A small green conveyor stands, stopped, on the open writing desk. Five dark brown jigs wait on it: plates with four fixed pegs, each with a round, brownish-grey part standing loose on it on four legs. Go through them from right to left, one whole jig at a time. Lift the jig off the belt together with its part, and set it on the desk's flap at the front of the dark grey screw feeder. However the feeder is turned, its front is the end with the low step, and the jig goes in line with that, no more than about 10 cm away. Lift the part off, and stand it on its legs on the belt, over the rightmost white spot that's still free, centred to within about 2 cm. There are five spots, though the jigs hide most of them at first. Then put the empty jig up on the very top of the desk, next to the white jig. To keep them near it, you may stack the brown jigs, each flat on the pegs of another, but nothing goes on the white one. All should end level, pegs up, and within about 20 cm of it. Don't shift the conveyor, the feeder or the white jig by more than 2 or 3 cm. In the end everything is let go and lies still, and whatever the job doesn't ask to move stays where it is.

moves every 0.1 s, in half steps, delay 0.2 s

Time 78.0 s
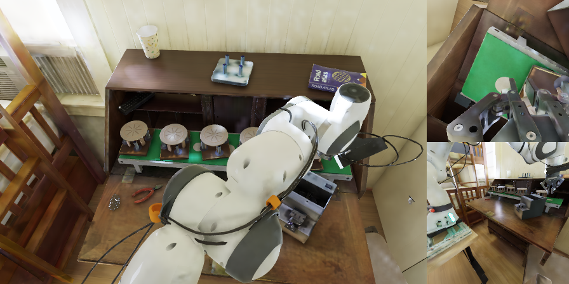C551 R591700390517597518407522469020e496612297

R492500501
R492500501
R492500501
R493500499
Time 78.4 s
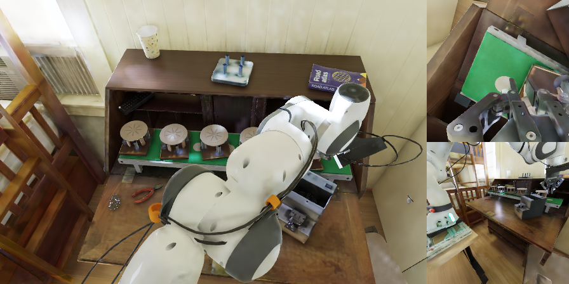C551 R591700390517597518407522470020e496612297

R495500496
R498500493
R499500492
R501500493
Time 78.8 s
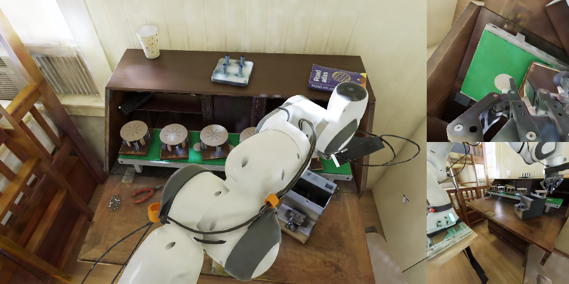C551 R590700391517597518407521471020e495612297

R501498493
R499496494
R499496494
R499496494
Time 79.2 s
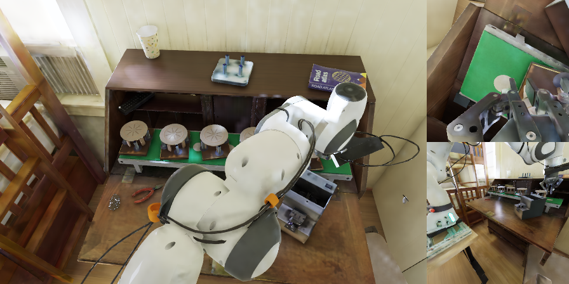C551 R590700391517597517407522471020e495612297

R505486491
R508476486
R504452488498500503500
R497432490494500508500
R464438497490498513500
